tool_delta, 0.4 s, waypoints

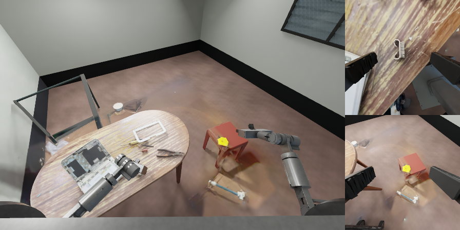R 490 832 641, -3 70 71, 100 2 2, 96. L -239 966 428, 9 96 25, 94 0 -34, 96. Base. Camera 1058, -1 72 69, 100 1 0

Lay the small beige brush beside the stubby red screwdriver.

R497500503500500500500 L499500504500500500500 B500500500
